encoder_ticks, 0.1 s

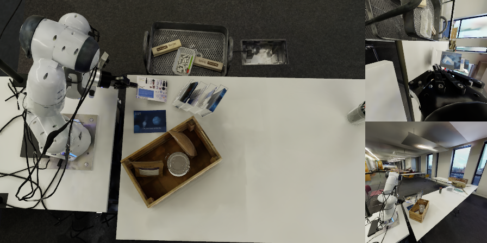R joints 36 25 39 -162 -106 101 -92, 249 255 70, 90 0 -44, 44 1 90, 0. Camera 485 -289 1517, -1 26 -97, 100 4 0
2462,2329,2491,203,841,3194,998,0

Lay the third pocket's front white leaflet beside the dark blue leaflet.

2463,2346,2486,215,834,3185,1002,0
